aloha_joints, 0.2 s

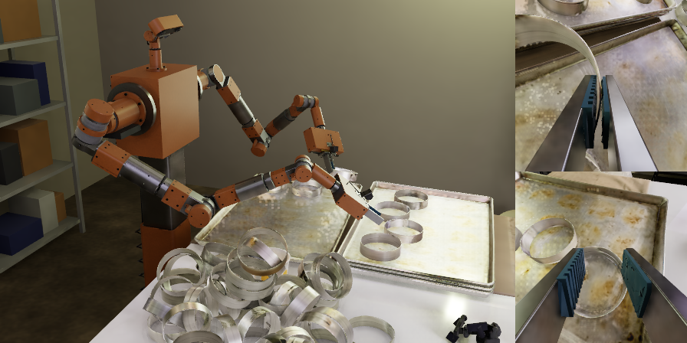R joints 149 -100 -99 -54 9 61 -5, 758 -52 149, 74 29 -61, 35 -93 -2, 32. L joints -112 -62 103 -118 -55 89 -9, 529 334 140, 40 -53 -75, -51 -81 29, 4. Camera 948 -1611 853, -32 88 -34, 94 34 0
[-1.953, -1.082, 1.804, -2.063, -0.959, 1.552, -0.161, 0.04, 2.602, -1.754, -1.733, -0.939, 0.153, 1.069, -0.093, 0.36]

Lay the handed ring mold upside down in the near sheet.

[-2.021, -1.108, 1.681, -1.915, -1.244, 1.547, -0.149, 0.00, 2.532, -1.737, -1.740, -1.117, 0.295, 1.085, -0.225, 0.36]
